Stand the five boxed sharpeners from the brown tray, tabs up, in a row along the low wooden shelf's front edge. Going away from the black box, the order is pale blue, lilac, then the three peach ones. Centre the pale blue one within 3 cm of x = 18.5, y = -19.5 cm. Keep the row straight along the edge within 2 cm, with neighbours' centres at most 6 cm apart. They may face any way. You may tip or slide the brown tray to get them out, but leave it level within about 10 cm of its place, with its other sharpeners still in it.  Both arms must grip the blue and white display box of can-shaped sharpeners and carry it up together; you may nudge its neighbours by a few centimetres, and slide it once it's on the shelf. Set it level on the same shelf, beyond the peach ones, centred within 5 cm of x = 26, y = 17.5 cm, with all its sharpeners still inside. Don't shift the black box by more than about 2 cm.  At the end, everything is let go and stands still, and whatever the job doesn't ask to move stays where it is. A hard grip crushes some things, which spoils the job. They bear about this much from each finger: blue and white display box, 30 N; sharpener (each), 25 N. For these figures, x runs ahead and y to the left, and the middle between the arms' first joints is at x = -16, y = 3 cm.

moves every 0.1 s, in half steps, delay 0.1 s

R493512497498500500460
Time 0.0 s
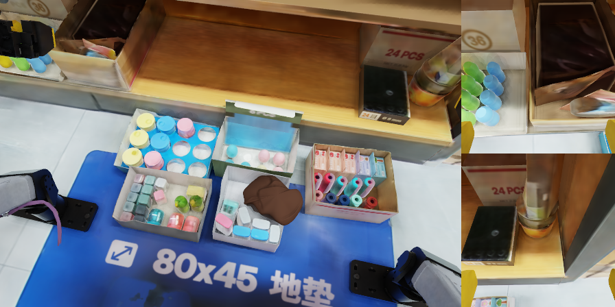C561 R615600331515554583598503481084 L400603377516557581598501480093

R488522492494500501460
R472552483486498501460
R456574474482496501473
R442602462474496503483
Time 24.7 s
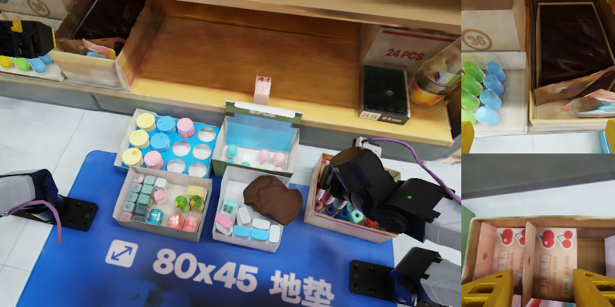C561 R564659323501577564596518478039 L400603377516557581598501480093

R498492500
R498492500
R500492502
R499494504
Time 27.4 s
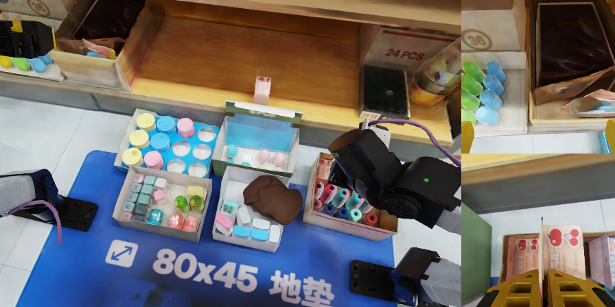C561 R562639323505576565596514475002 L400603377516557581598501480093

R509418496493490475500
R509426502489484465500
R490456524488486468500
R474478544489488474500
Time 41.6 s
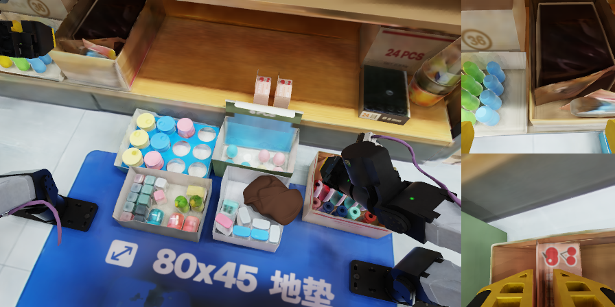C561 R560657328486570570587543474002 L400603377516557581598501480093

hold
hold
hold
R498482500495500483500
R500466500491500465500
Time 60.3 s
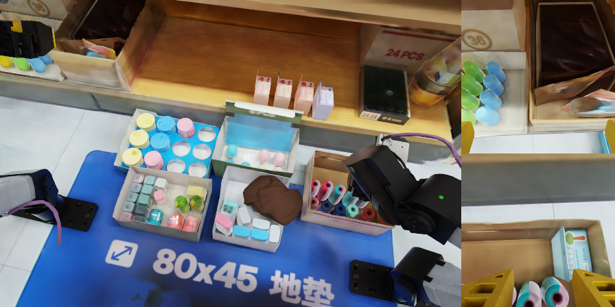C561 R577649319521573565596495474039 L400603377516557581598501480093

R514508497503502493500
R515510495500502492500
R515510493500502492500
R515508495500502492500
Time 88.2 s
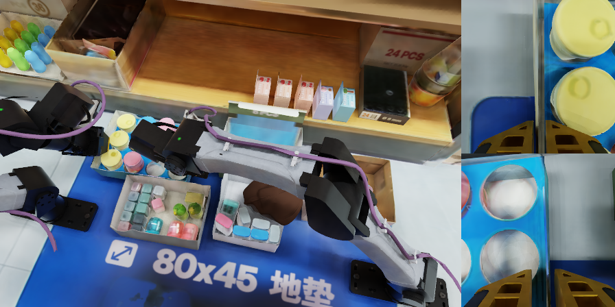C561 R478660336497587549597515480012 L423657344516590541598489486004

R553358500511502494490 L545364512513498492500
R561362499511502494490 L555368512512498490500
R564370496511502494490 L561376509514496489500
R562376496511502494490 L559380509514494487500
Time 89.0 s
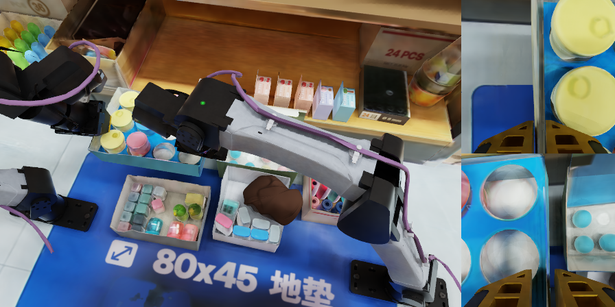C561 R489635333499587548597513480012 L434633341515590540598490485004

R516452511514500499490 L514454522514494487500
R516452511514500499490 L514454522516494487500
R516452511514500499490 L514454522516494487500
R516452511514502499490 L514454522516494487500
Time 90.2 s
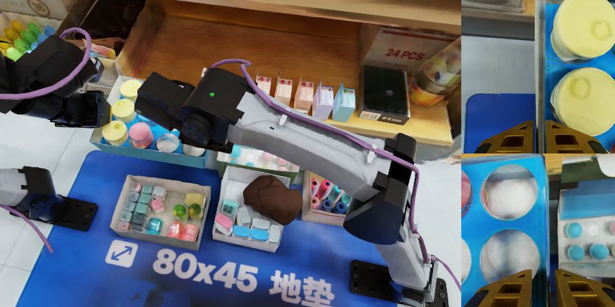C561 R491629335499585553597513480012 L437628343520587546598485486004

hold
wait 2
R499502514500500500506 L499502516
R502502532 L502502534
R504504554 L509504559
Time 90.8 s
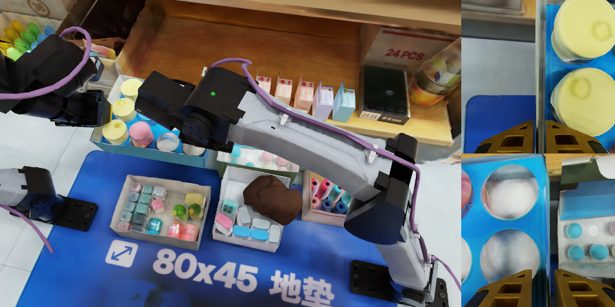C561 R491629336499584554597514480012 L437627345520586547598485486004

R510508573 L514508573
R512520587 L518510582497504505500
R510532596497504496506 L524506583498508500500
R508542598497504496500 L522508583496508503500
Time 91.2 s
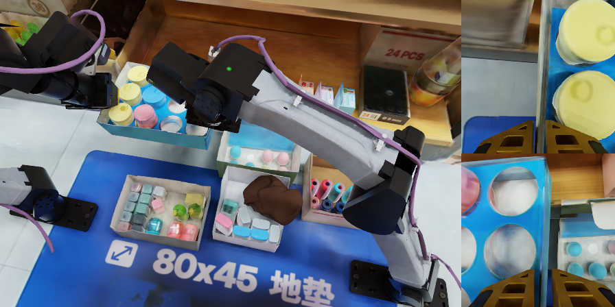C561 R494625347496584555597516482007 L439628358519585549598485488004

R510544596495504497506 L523510581494508501500
R511546579495504497500 L522514565494508501500
R509546568497504496500 L520518553496508499500
R504552542497504496500 L515526528495508497500
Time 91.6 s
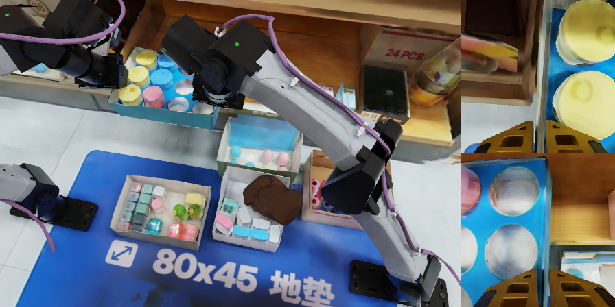C561 R496628359497584554597514483005 L441630370517586548598487488004

R499556529498506498500 L511530514495508497500
R497552525500506500500 L507526507495506497500
R494532523503508504500 L505526505493504497500
R496504523505508507500 L505518507495502495500
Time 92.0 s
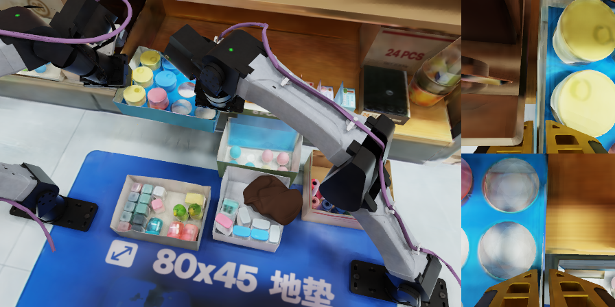C561 R496634359500586551598510484004 L441631370518586548598488485004

R496504523505508507500 L505518505493500495500
R496504523505508507500 L505518505493500495500
R496504523505508507500 L505518505493500495500
R498504521503508507500 L507518503495500495500
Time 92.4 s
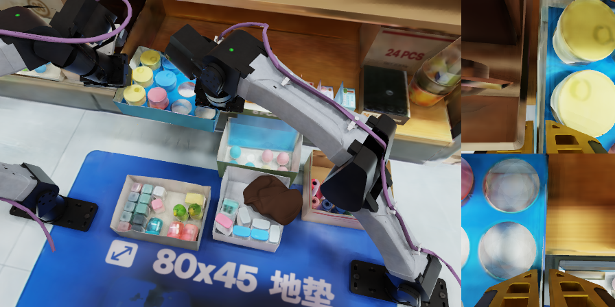C561 R496634360499586552598511483004 L441631371518586548598487485004

R497506517503508506500 L506514501495502497500
R494506511503506504500 L504510497
R494506509503504504500 L503506495
R491506508 L503504495
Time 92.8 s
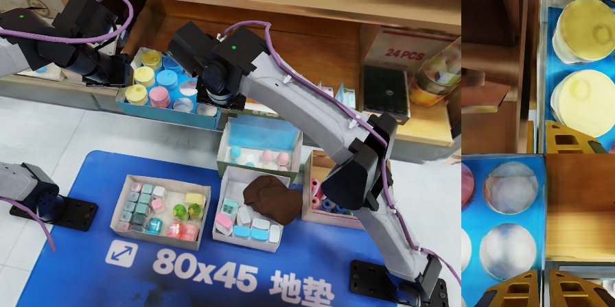C561 R497634361499585552598512482004 L442633372519586547598486486004

R493506507 L503504495
R493506507 L503504495
R495506507 L501504496
R495506505 L501504496
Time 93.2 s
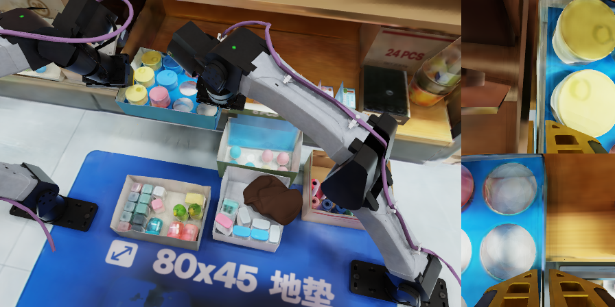C561 R497634361500585552597512481004 L442633372519586547598486486004

R494506503 L503502495
R494506503 L503502495
R494506503 L503502495
R494506503 L501502496
R494504501 L501500496
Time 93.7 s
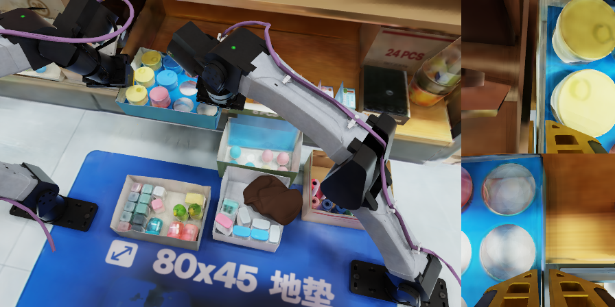C561 R497634361500585553597512480004 L442633372519586547598486486004

R494504501 L503500495
R494504501 L503500495
R496504501 L503500495
R496504501 L501500496
R496504501 L501500496
R496504501 L503500495
R496504501 L503500495
R496502501 L504498497
R496504501 L502498498
R496504501
R496502501 L500498498500500500510
R496504501 L500498498500500500510
R496502501 L500498500500500500507
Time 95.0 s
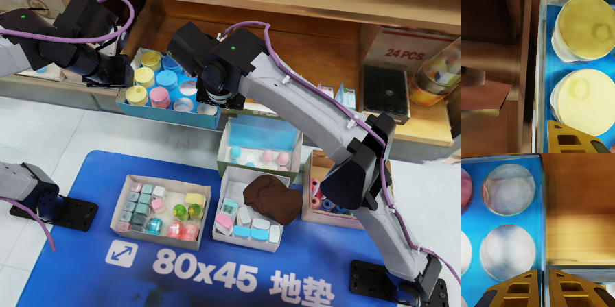C561 R496634362500584554597513480004 L442633372519586547598486486013

R500502498
R499502496
R501504496
R501502496 L497480496505500495500
R501502496 L495462495510500490500
R501502496 L492440487517500484500
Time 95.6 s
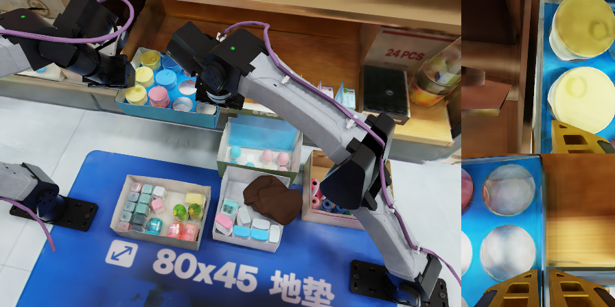C561 R496634362499584554597513480004 L442632372520586547598485486013

R501504496 L490426481523500481500
R501502496 L494448456529500492500
R501502496 L496480436532500506500
R501502496 L507516409542498518540
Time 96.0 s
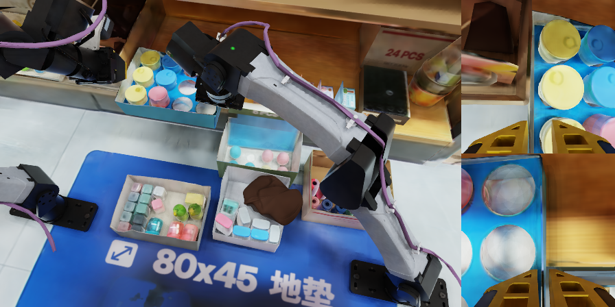C561 R496634362499584554597513480004 L443624361528577558596483477022

R501502496 L508528405555488522540
R501502496 L523532428574480513540
R501502496 L533526461586472500524
R501502496 L540516498583468488514
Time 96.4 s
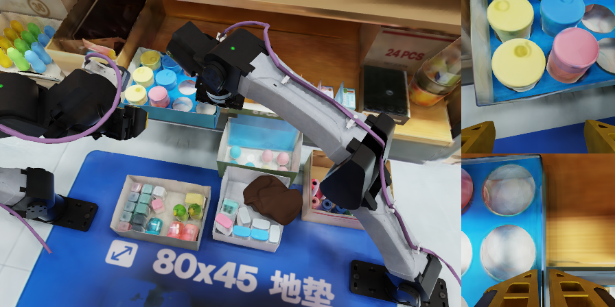C561 R496634362499584554597513480004 L449633344526564572594501466073

R501502496 L552502515575472478500
R501502496 L549490521558478473500
L541480521545484471500
R501502496 L528474517532488476500
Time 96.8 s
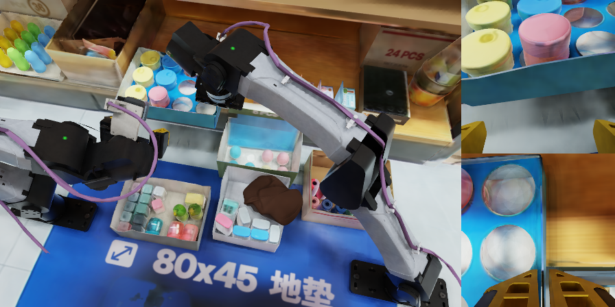C561 R496634362499584554597513480004 L456638345522542588596506473075

R499502496 L512478512523490483500
R502502498 L503480507517494491500
L499488506514494497500
L495492505513496502500
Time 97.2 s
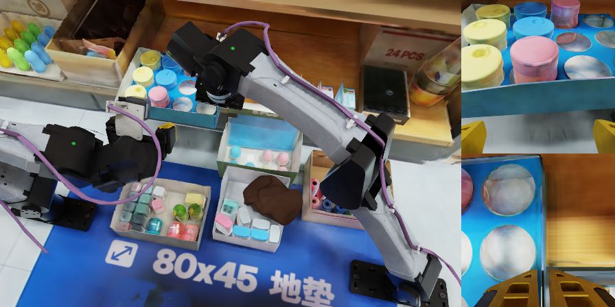C561 R496634362499584554597513480004 L459637346523536590597499476075

L495492505513496502500
L494496503511496502500
L496496503507496503500
hold
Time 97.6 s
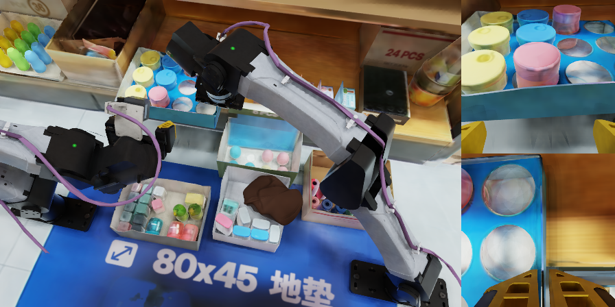C561 R496634362499584554597513480004 L458636347521532592597501477075

hold
hold
hold
hold
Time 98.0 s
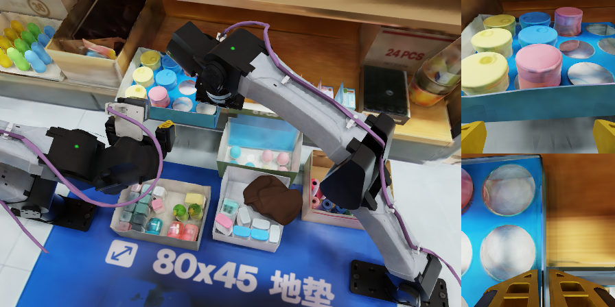C561 R496634362499584554597513480004 L458636347521531593597502478075

R502502498500500500514
R502502498500500500514
R500494502502502500508
R496490503
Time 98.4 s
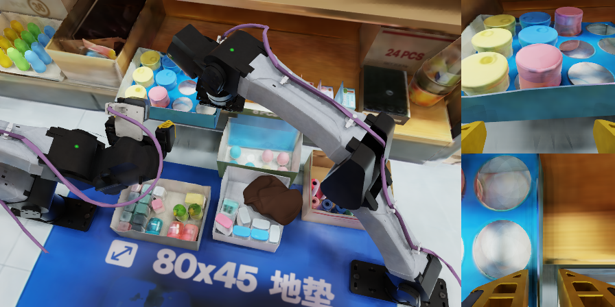C561 R497636361500585552597512480017 L458636347520531593597503478075

R496490503
R496490503
R498472502505500505500 L505496507
R502452502508500509500 L507496515
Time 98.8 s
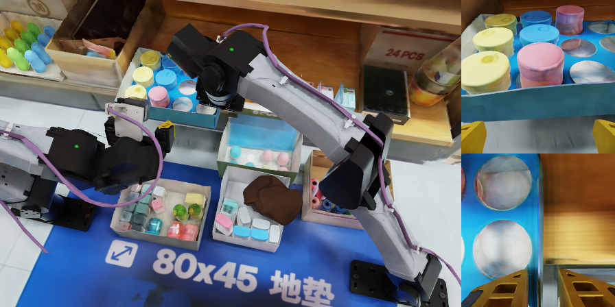C561 R496636361500586552597512481017 L458636347520531593597504478075

R506430499512502512500 L510494522
R507408495515502515500 L513494526
R508404468515502515500 L515496534
R512400443515502515500 L518498539497506496500
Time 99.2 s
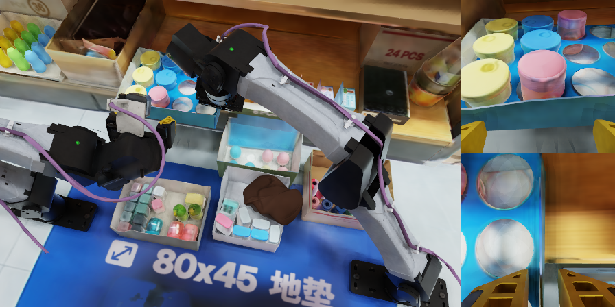C561 R497635361499586552597513480017 L458635350519531593598504479075

R518402411515502513500 L521502545497506496500
R512408390517500515500 L523506547497508496500
R547424395518502509500 L522506551500508498500
R585434413519506505500 L522510551500508500500
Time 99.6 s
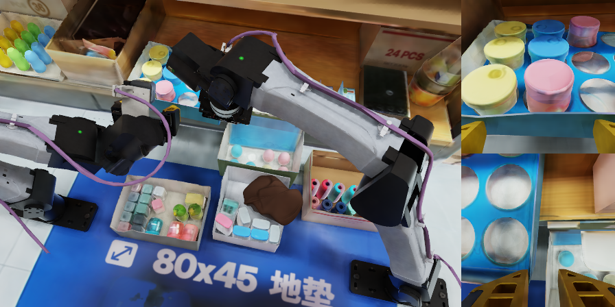C561 R500629343498587550598512483018 L460634357518531593598502480075

R630440443523510502500 L524508550500508500500
R655442460525510501500 L526506550500510498500
R668446464526508499500 L526502550499510496500
R674452471526508497500 L530496551501510494500
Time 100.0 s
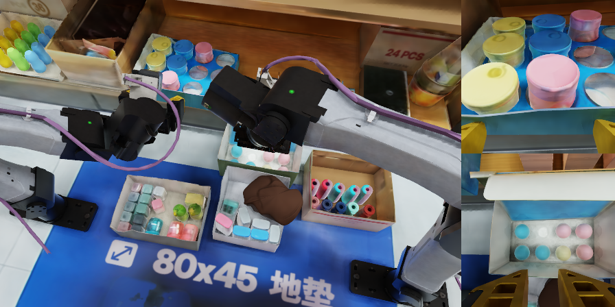C561 R523627330503586551598508481018 L462636365517533593598505480075

R672458472525504493500 L532492551501510494500
R673466469522502490500 L537486554502510491500
R667470468522500488500 L535478546504510489500
R661472468520500486500 L534474538504510487500
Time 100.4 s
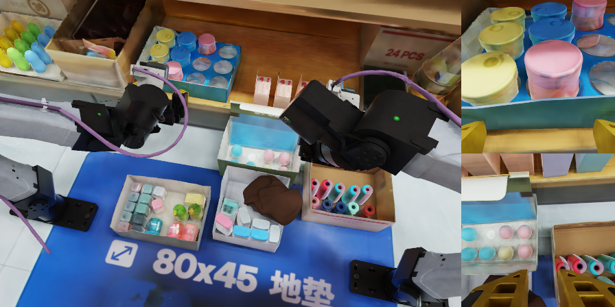C561 R550625323507583555597506478018 L463638373516535592598507480075

R639476470517498484500 L529474525504510487500
R621482473515498483500 L526476518504510487500
R590490479511496484500 L523476512504508487500
R566492485509496484500 L523478512504508489500
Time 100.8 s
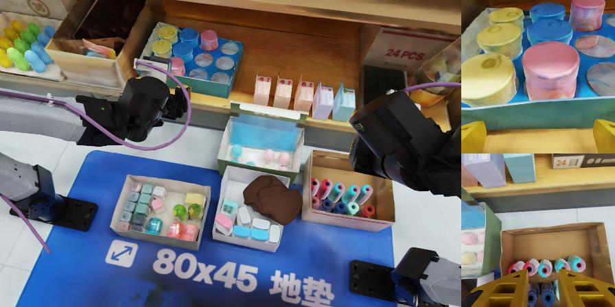C561 R569623318510580559597505477018 L464638374517535592598506479075

R545492491508496486500 L520478510504508489500
R535492493506496491500 L520478510506508489500
R528492495507498493500 L518478509504506489500
R522490496507498495500 L516482507504504489500
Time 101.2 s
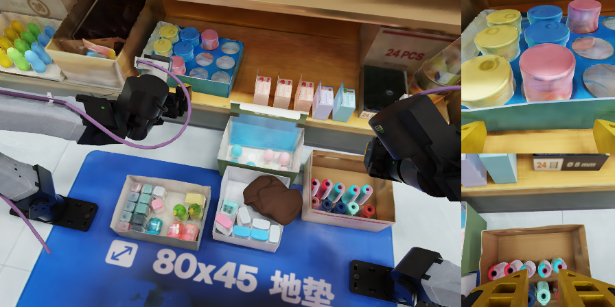C561 R573623317512580559598501478018 L466637375520534592597505477075

R517492495507498497500 L509488504503502493500
R516492497507500497500 L504492501
R516490497507500497500 L500496500
R516490497508500499500 L500500500
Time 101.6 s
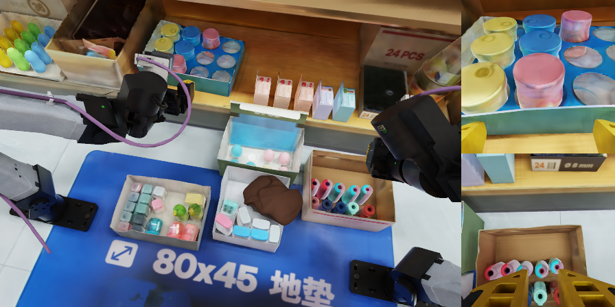C561 R573623317512579559598500480018 L467635376522532592597502476075

R514490497508502499500
R512494500506502497500
R507496503
R503500504
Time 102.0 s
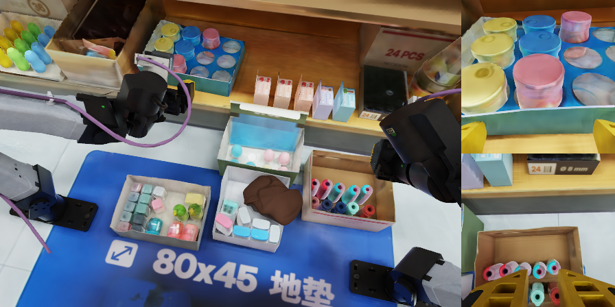C561 R575622317512578561598501479018 L467635376522532592597502476075

hold
hold
hold
hold
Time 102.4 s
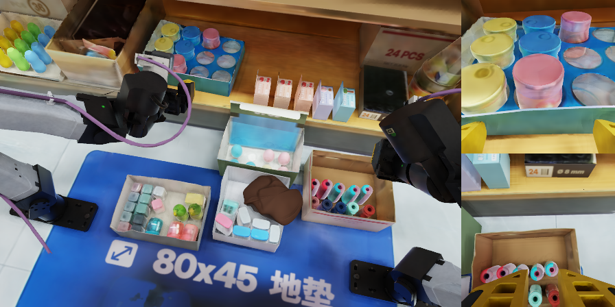C561 R575622317513577562598500479018 L467635376522532592597502476075

hold
L492500481
L489498463
L463488442
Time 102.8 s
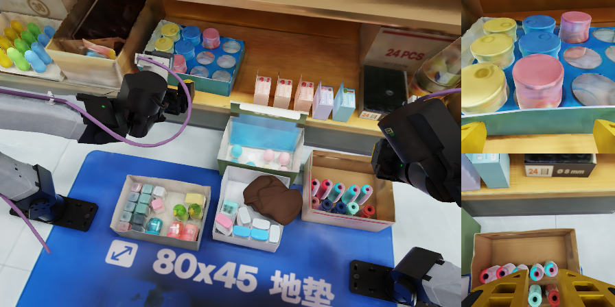C561 R575622317514578562598499479018 L467635375522532592597502476075

L438478422
L413476425
L403490437497492507500
L414514455496492513500
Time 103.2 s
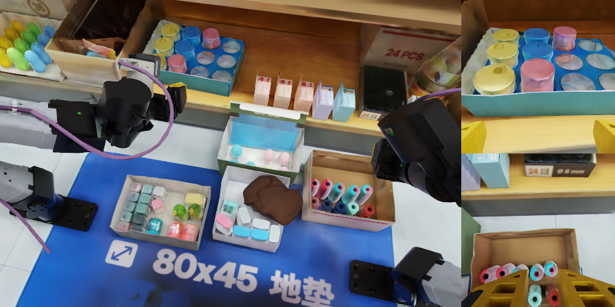C561 R575622317514578561598499479018 L462625364526528592596495474075

L431528466495494517500
L449536477495494519500
L463536485495496517500
L469534488497496515500
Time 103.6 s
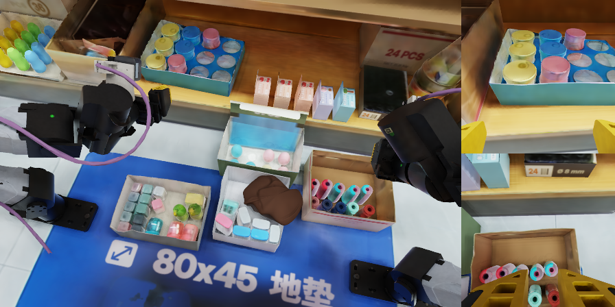C561 R575622317514578561598499479018 L456625361524530592597498475075

L471530489496498511500
L474528491498498511500
L476526490498498509500
L480522492498498509500
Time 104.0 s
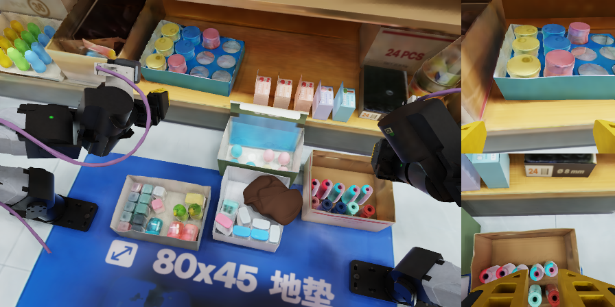C561 R575622317514578561598499479018 L454627361523531592597500476075

L487512494
L491506498
L496502501
hold
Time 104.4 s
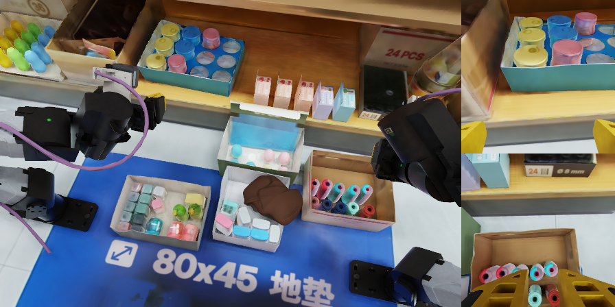C561 R575622317514578561598499479018 L453629360522532592597502477075

hold
hold
hold
hold
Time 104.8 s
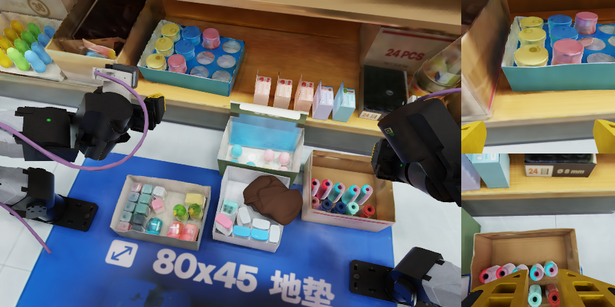C561 R575622317514578561598499479018 L453629360521532592597502477075

hold
hold
hold
hold
